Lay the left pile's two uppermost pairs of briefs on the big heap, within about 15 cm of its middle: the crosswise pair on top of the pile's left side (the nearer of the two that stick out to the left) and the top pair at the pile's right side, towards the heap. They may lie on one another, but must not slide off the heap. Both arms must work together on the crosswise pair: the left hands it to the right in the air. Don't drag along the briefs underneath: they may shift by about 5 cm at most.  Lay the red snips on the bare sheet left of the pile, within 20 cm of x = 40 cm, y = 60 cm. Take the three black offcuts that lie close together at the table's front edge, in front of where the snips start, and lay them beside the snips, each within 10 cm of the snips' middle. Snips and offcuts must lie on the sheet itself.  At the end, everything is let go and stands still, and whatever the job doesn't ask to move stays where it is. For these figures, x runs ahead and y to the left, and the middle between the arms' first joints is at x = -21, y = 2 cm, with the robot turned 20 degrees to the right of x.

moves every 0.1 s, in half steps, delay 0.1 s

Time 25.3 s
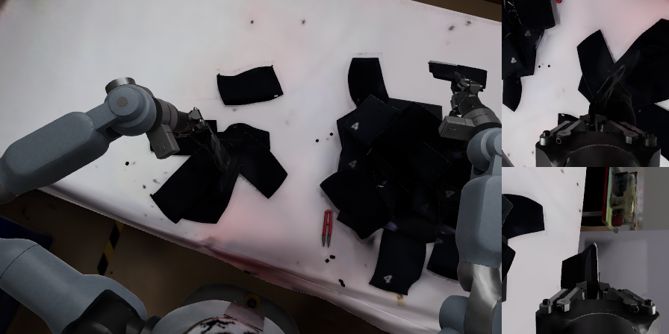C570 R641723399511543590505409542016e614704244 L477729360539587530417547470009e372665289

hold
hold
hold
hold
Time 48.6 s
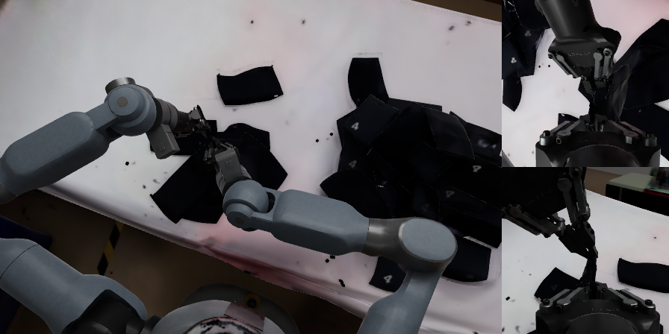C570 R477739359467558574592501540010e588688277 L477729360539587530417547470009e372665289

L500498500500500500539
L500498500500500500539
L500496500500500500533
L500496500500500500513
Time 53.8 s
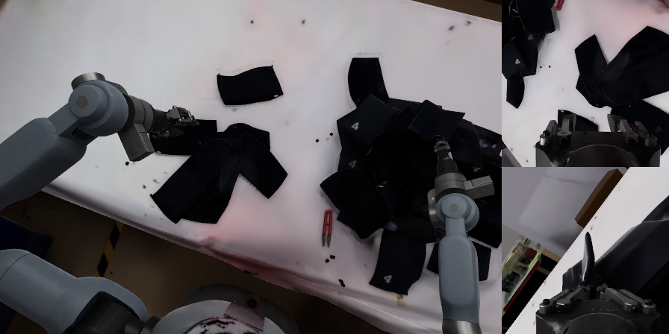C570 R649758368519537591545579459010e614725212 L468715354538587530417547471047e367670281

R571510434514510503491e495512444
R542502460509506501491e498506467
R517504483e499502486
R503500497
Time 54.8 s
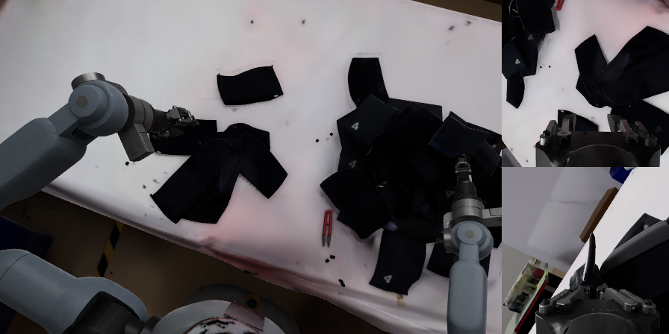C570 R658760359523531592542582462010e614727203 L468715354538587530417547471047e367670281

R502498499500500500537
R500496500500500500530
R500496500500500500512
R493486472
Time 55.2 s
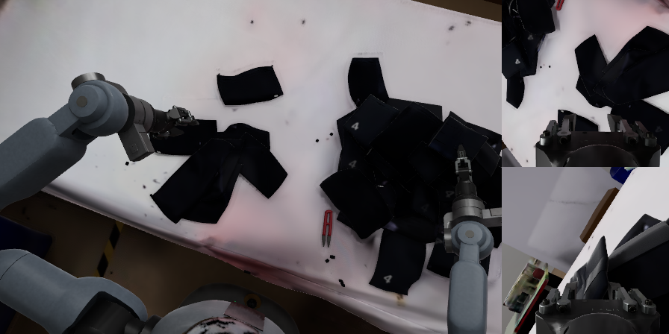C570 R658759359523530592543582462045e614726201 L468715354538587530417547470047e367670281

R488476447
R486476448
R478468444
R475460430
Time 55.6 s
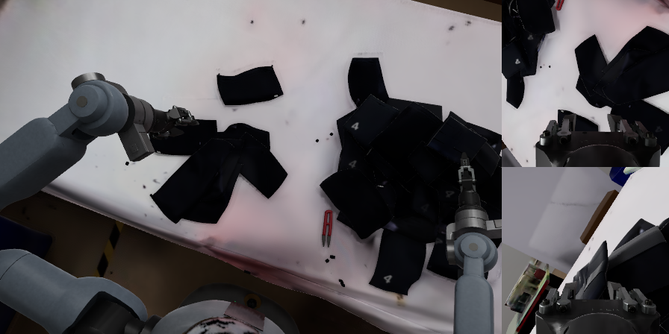C570 R656754348523531592542583462045e616720191 L468715354538587530417547470047e367670281

R479438435
R476428449
R482418460
R483418462
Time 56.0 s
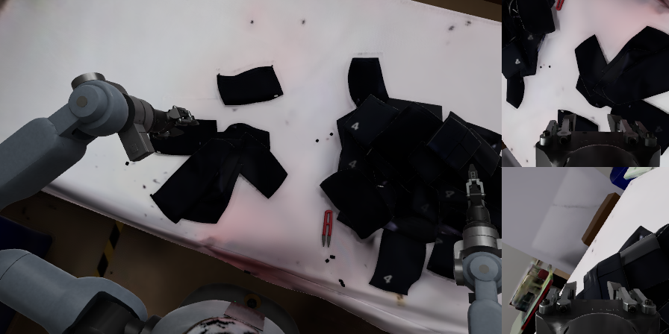C570 R653740336523530592542583462045e619708179 L468715354538587530417547470047e367670281

R489452478
R491488495
R495510498
R497508499
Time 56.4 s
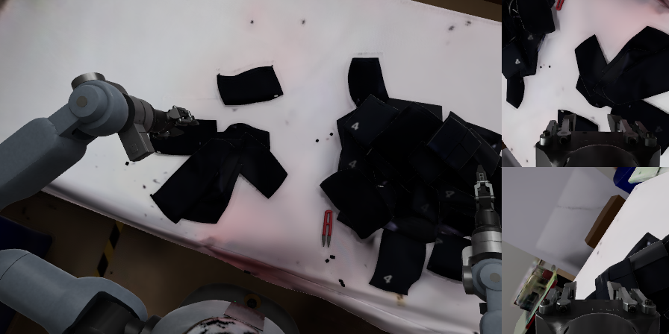C570 R652733333523530593543582463045e621701175 L468715354538587530417547470047e367670281

R500506500
R500506500
hold
hold
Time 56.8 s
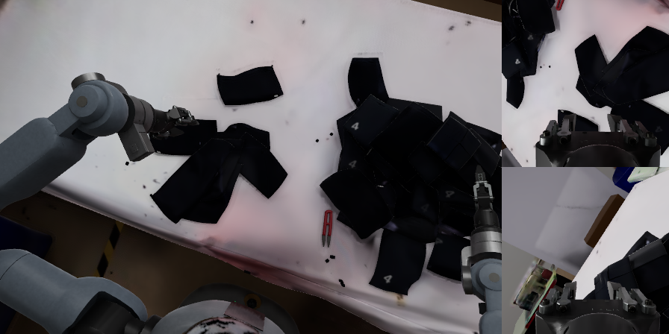C570 R652734333523531592543582462045e621701175 L468715354538587530417547470047e367669282

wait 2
L501502504e501498502
L506510510500500504500e510488513
L514518520500502511500e523472532
L526526528500504515500e538458552
L537536535497506520500e554454567
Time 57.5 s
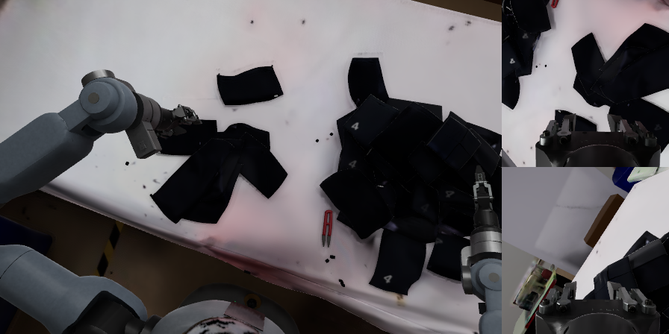C570 R652734333523531592542582462045e621701175 L471719357533590529413541472047e372665288

L553548535496508523500e573454581
L569560533496512523500e589462590
L590574527495514521500e606474594
L611590514495516521500e624490597
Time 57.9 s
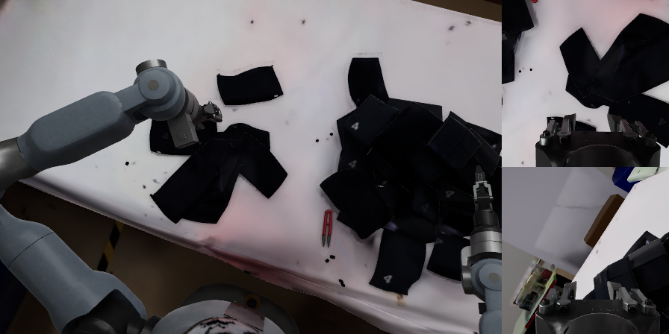C570 R652734333523531592542582462045e621701175 L485731363520595524406526478047e390658305

L628604497495520519500e641510595
L643616476493522516500e650532585
L653624453492522512500e656552574
L660628426488524509500e660568557
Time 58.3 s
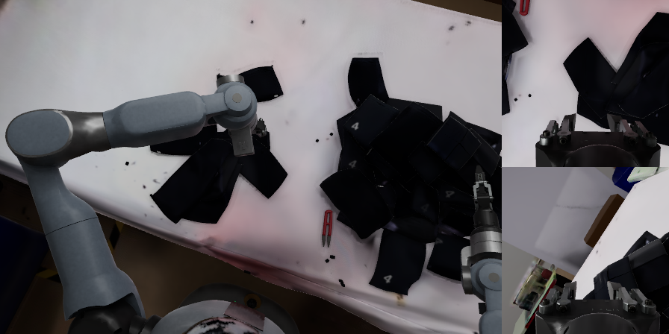C570 R652734333523531592542582462045e621701175 L514754358512598518401513493047e419662322

L660628403487524505500e656580537
L653620386486522503500e647588520
L641610372485520500500e634590503
L627594369486518497500e619584490
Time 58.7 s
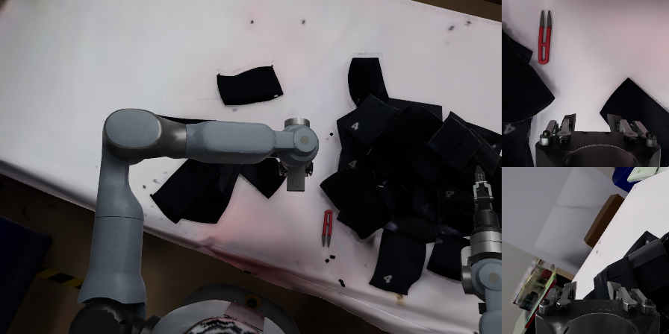C570 R652734333523531592542582462045e621701175 L546778335512599506401511509047e449678328

L606576377488514498500e600574482
L586556391490512497500e582562479
L562540418492508497500e557544480
L537522451495504498500e534526487
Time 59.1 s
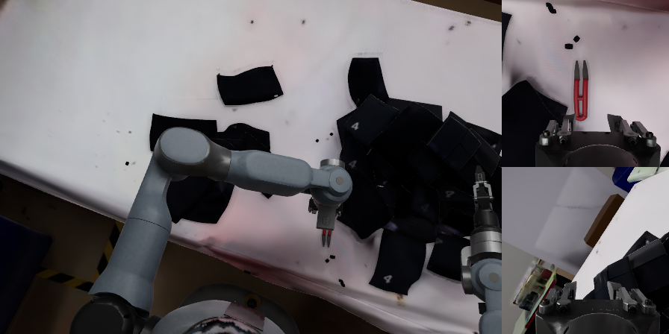C570 R652734333523531592542582462045e621701175 L563791312513599498402514517047e466690325

L517508483e515512494
L506500500
hold
hold
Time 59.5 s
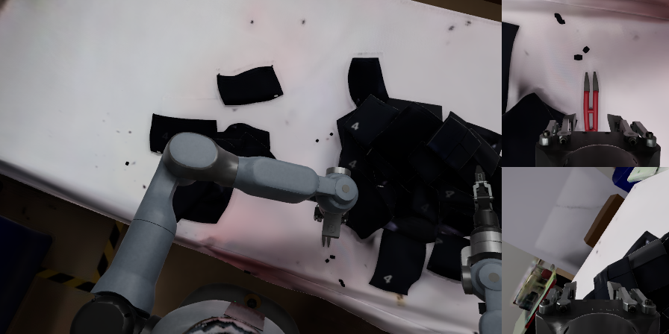C570 R652734333523531592542582462045e621701175 L565792310514599497402514517047e470693323

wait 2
L505526496500500506496
L509548494502498510500
L507552495502496510500
L501530504500496506500e527494492
L500524504e517488495
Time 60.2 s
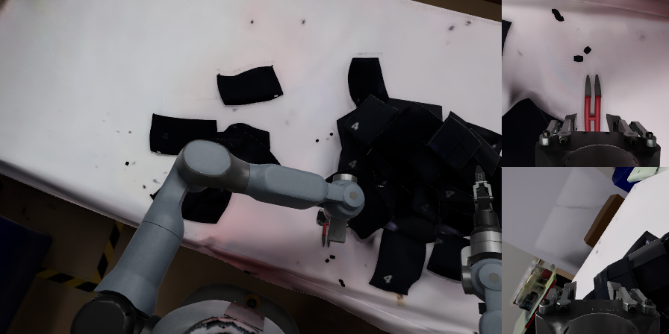C570 R652734333523531592542582462045e621701175 L566800308508600497402508516043e475696321

L501522508
L498524501
L500520500
L500518500
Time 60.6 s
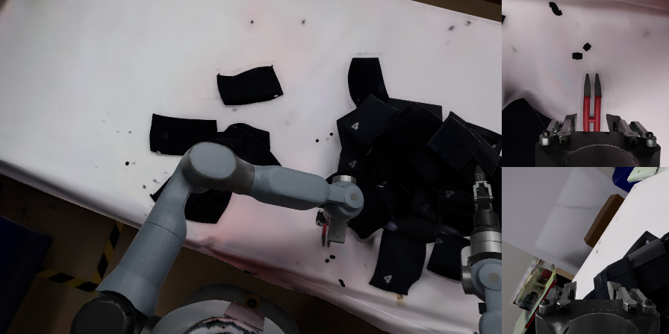C570 R652734333523531592542582462045e621701175 L566804310508600498402508516043e477696320

L501516497
L501516497
L499514498
L500512500
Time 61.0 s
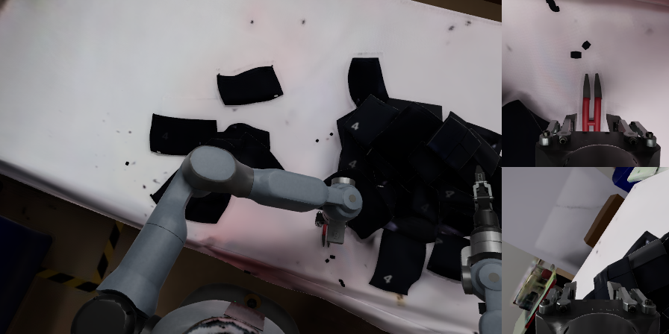C570 R652734333523531592542582462045e621701175 L567807309508600498402508516043e477700319

L501506502e498522494
L500506500e498520494
L497506497
L495506498
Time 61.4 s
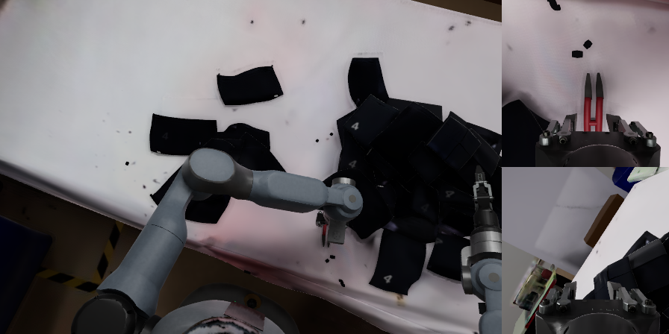C570 R652734333523531592542582462045e621701175 L567807310508600498402508516043e476703319

L496506500
L496506500
L495506498
L495506498
L496506500
L496506500
L495506498
L495506498
L496506500
L496506500501500502492
L495506498501500502492
L497506499501500502484
L499506498500500500484
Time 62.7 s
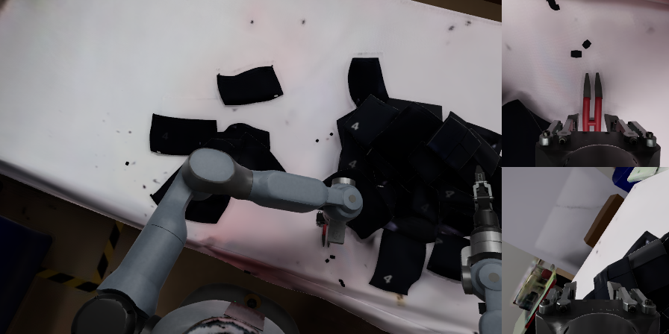C570 R652734333523531592542582462045e621701175 L567807310507600499402507516034e476703319

L499504496498500501484
L497502497498500501484
L497502499500500500485
L499502498500500500488
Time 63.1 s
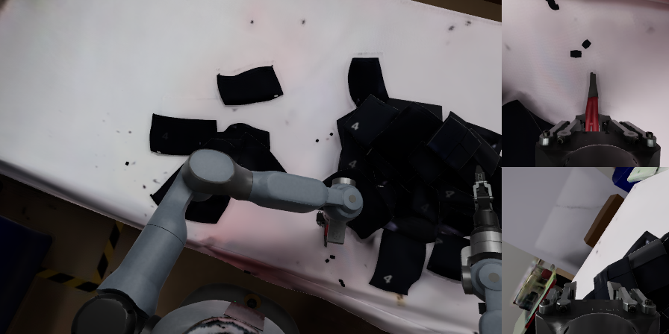C570 R652734333523531592542582462045e621701175 L567808310507600498402507516018e476704319

L499502498500500500492
L497502499500500500492
L496460500500500500492
L491420499
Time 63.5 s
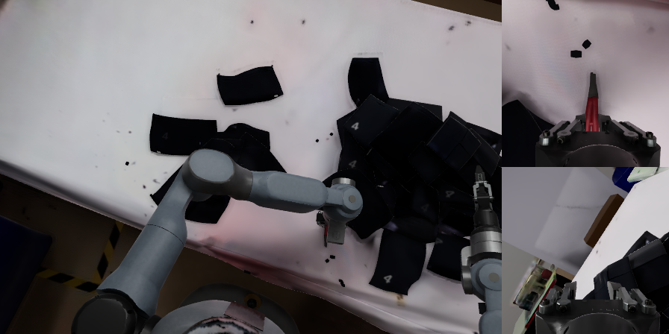C570 R652734333523531592542582462045e621701175 L565806309506600498401507516018e475700320

L485396510e477410528
L468402511e467402530
L449412522
L440418517
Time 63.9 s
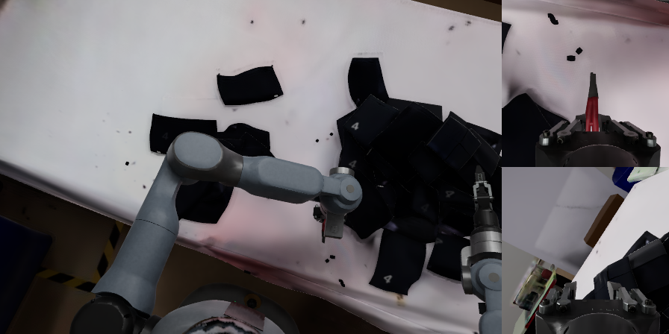C570 R652734333523531592542582462045e621701175 L559787311507600498401507515018e468687325

L439418513
L440416513e437428514
L443416514e438422507
L440418517
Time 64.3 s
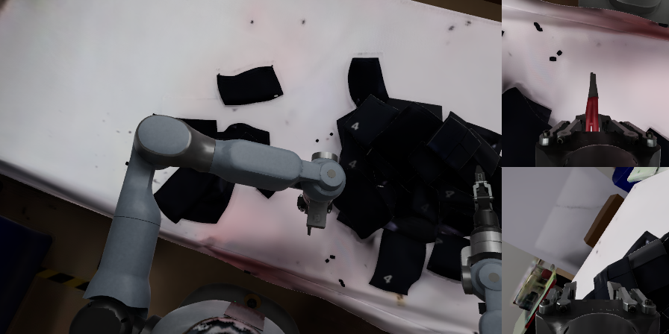C570 R652734333523531592542582462045e621701175 L546772315507600497401508515018e454676328

L438420516
L439420515
L467448509e465444492
L494480500e495460493
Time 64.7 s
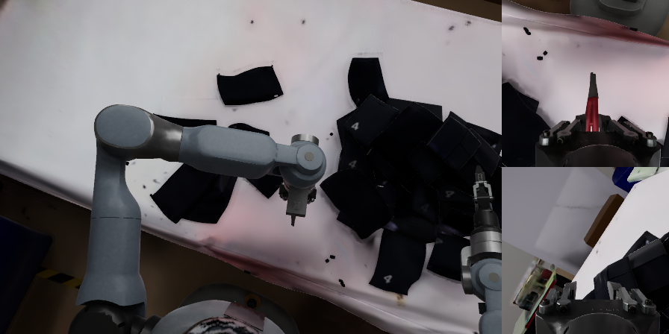C570 R652734333523531592542582462045e621701175 L535758317508600497401508515018e443666328

L500496500
L502496499
L502494499
L502494499
L502496499
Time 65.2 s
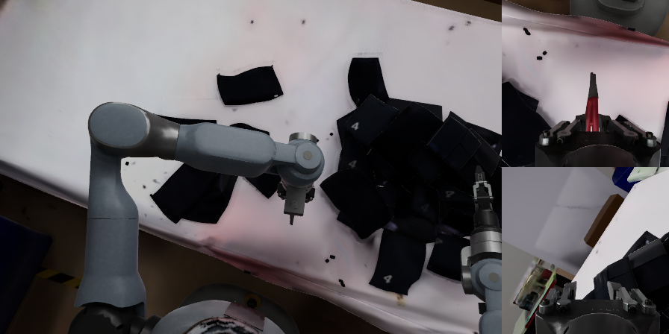C570 R652734333523531592542582462045e621701175 L535758317507600498402507516018e442663327

hold
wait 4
L493504509498496501490e496498500
L472514537497486503490e480496499
L437530581497470503490e455492496
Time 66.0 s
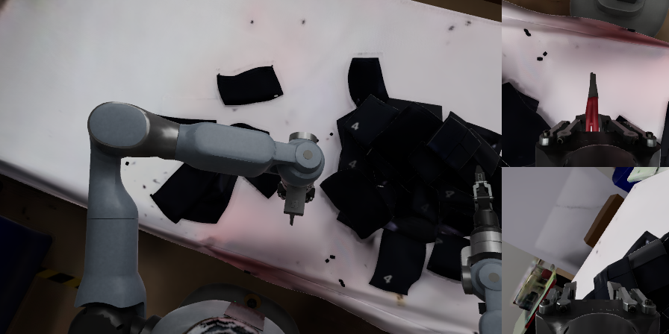C570 R652734333523531592542582462045e621701175 L533759319506600497401507512018e439662327

L402544616495456504490e430490491
L362554642494442507490e415488486
L328560658495432504490e401490479
L289564662497424503490e389492468
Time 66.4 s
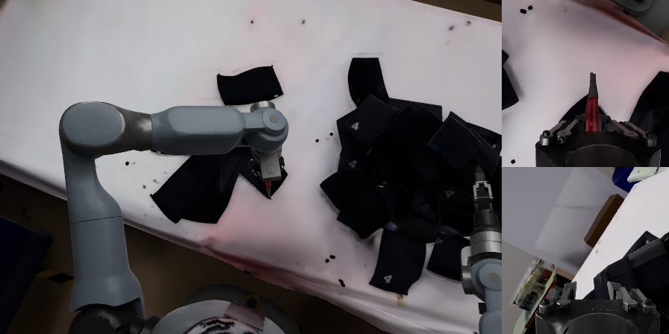C570 R652734333523531592542582462045e621701175 L508769346506600495403504474018e424660323

L250568652497418503490e383494460
L219570634501414502490e384500451
L193570605503414501490e382506441
L310540553503450501490e432506462
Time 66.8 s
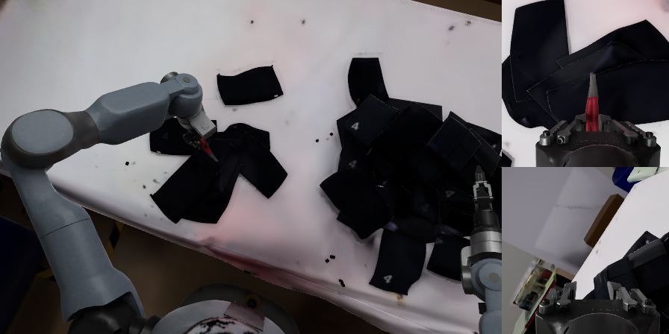C570 R652734333523531592542582462045e621701175 L453784372508600497435503424018e402660315

L306542531503452503490e437508460
L254552519506436500490e422514445
L289550503502450506490e438516456
L317542482502458506490e450516460
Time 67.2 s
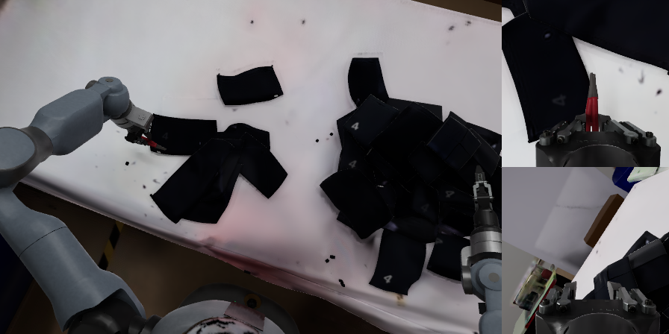C570 R652734333523531592542582462045e621701175 L411794374506600501466503406018e386662305

L295546471507448502490e443520447
L237568431501440508490e431530435
L296552430501454508490e452526448
L361532452504468505490e468516461
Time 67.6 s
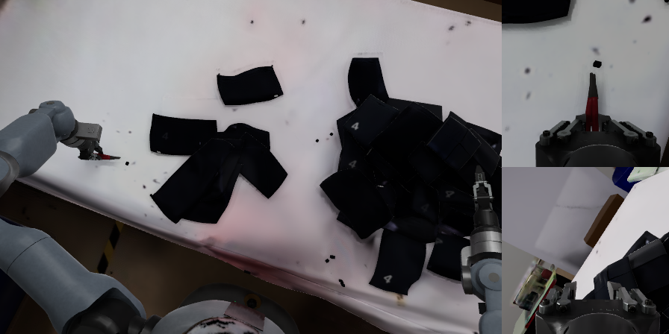C570 R652734333523531592542582462045e621701175 L371804366502600506500506400018e376666296

L415522465501480504490e480512476
L464508486501492502490e492504490
L491500499
L496500500
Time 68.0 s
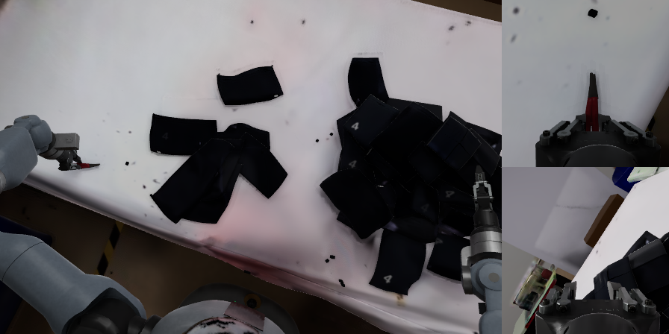C570 R652734333523531592542582462045e621701175 L361806361500600507508507401018e373668292

hold
L496502500
L496502500
hold
hold
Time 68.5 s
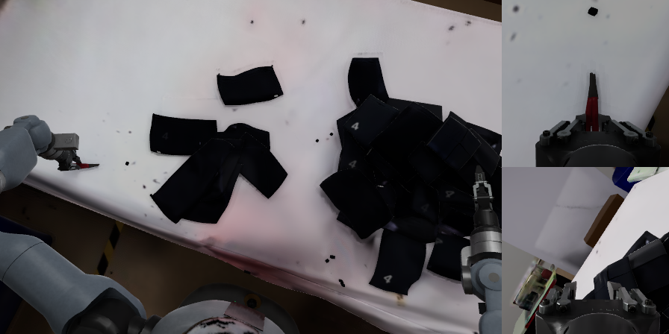C570 R652734333523531592542582462045e621701175 L360806361500600507509507401018e373668292

hold
L500498500500500500522
L500498500500500500522
L499498498500500500517
L499498496500500500505
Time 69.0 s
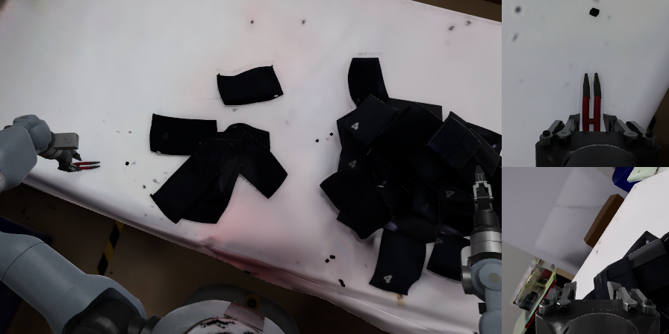C570 R652734333523531592542582462045e621701175 L360806362500600507508507401038e372667290

L504456494
L510414492
L540400497
L560406494
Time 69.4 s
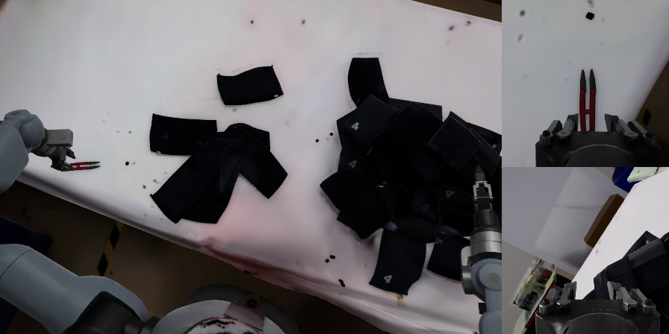C570 R652734333523531592542582462045e621701175 L361792360499600507509507401039e369662283

L570414481
L570414477
L573420471
L573422471
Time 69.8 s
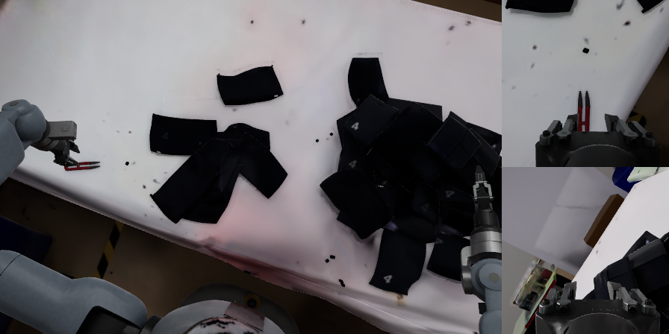C570 R652734333523531592542582462045e621701175 L375774356500600508509508401039e371648277

L544456481
L515490490
L502506493
hold
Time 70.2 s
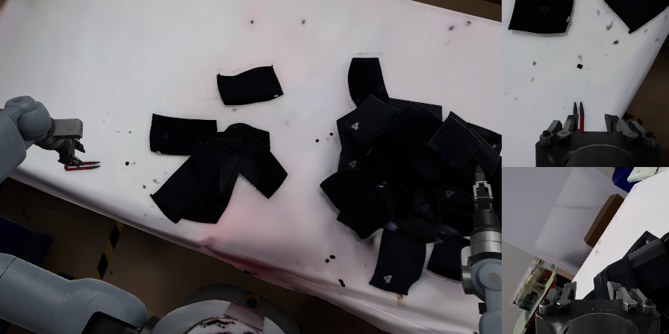C570 R652734333523531592542582462045e621701175 L380769354500600508508508401039e373640275

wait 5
L501496504e503496503
L508486516501504502500e513488510
L520472535504510505500e523476521
L538462552507514506500e538468532
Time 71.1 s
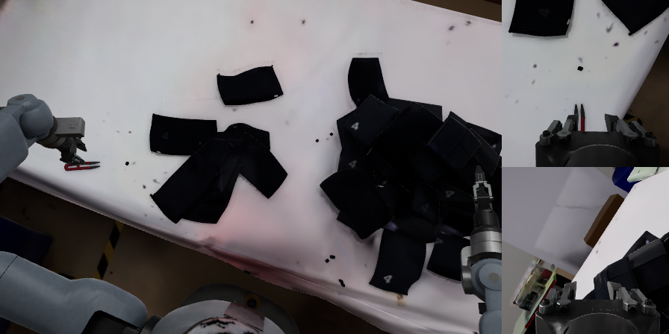C570 R652734333523531592542582462045e621701175 L382766357499600508505508400039e376638278

L562462564506520504500e552464546
L592468571505526502500e565466562
L627480572505530502500e579472574
L667500563502536499500e591482585
